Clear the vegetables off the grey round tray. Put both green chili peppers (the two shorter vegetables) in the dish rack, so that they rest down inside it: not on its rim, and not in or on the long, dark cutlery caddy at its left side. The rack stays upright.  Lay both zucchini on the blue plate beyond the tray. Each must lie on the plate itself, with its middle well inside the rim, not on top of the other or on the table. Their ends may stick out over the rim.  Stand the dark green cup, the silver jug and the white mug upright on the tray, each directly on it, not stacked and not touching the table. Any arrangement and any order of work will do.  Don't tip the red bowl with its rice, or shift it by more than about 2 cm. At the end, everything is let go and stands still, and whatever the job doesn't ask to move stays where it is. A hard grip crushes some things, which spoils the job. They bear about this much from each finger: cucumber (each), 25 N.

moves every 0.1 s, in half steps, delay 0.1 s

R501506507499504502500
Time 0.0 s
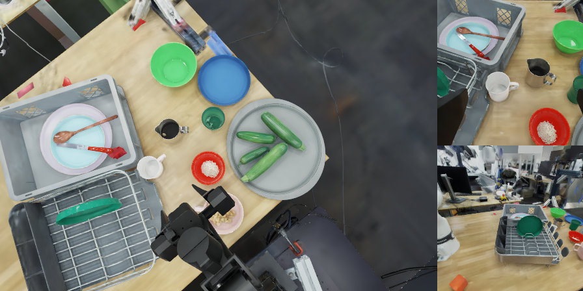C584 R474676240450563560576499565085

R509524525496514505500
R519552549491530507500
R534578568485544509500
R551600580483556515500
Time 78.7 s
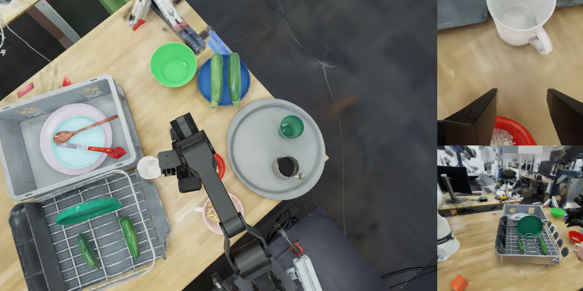C584 R457736261461592490473499596038

R398510438500462500500
R441506460500478500500
R476504484500492500500
R496500498
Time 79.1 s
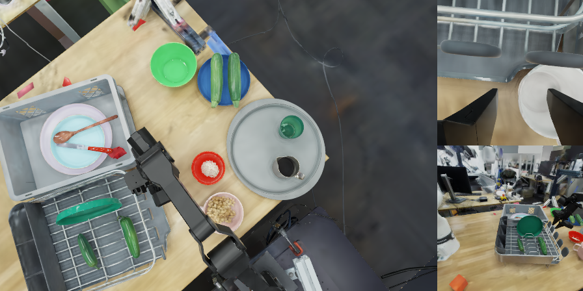C584 R443738252464592483456499590038

hold
hold
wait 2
R499512497
R499522497
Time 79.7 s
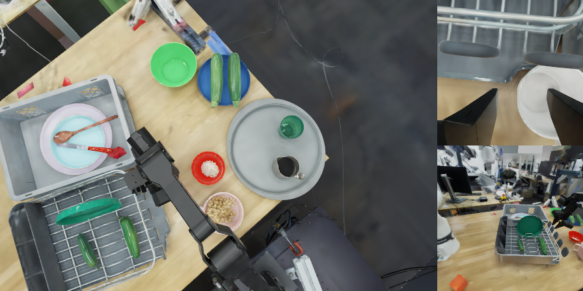C584 R443738252464592483457499590038

R499526497
R498524499
R498524499
R499526502
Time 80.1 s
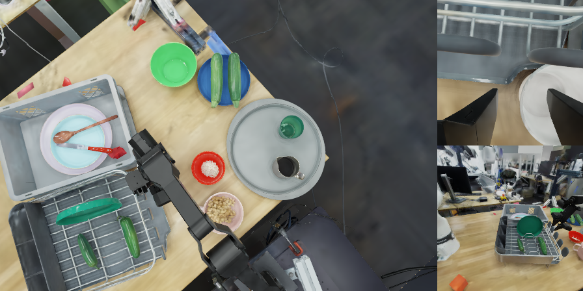C584 R443743252464592483456499590038

R500526500
R500526500
R500526500
R500528500
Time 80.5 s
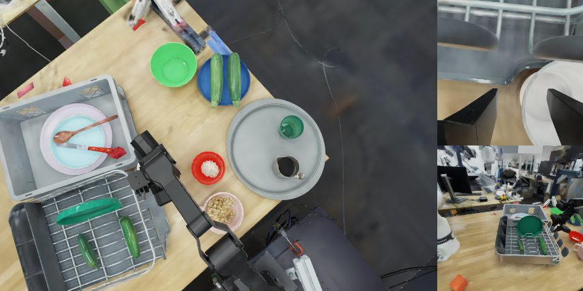C584 R443748252464592483456499590038

R500516500501500498494
R500506500501500498494
R500500500500500500488
R499500502500500500488
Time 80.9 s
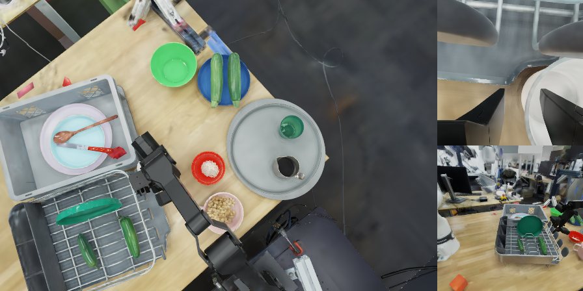C584 R443751252464592483456499590028

R502500501500500500488
R500498500500500500493
R500500500500500500491
R499500502500500500495
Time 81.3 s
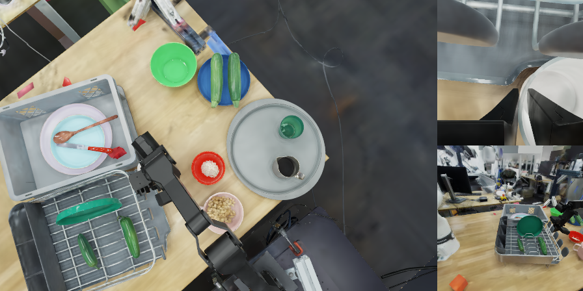C584 R443751252464592483456499590005

hold
hold
hold
R508496501500500500504
R515490506
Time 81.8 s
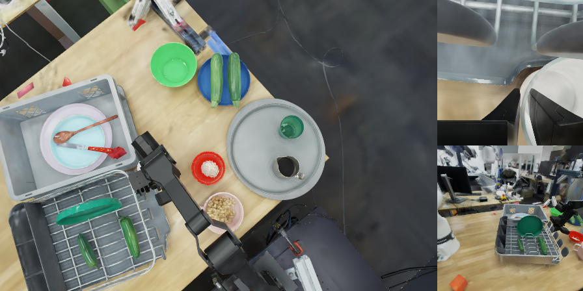C584 R443751252464592483456500590005

R522486509
R522484509
R521478507
R521474507
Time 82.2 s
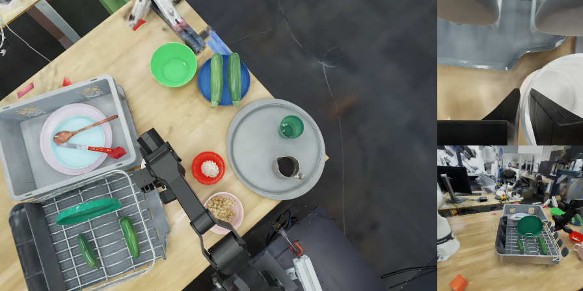C584 R448747254464592483457500590005

R512468503
R504464502
R501442498
R502424496
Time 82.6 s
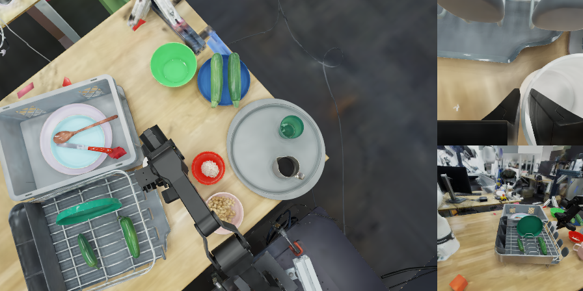C584 R449740254464592483456500590005

R505406493
R508398490
R511394489
R512396488
